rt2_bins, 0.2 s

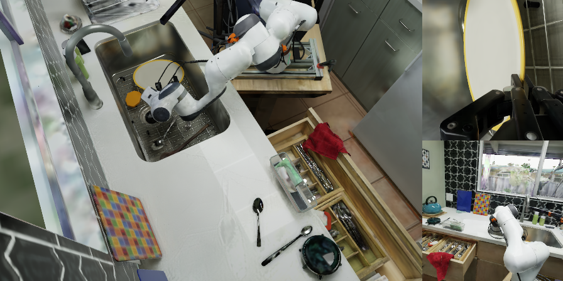R 195 -594 101, -78 -16 -60, 59 12 -80, 7. Camera 1115 -334 1382, -45 0 -89, -1 100 0

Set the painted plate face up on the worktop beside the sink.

0 132 128 140 125 141 127 255
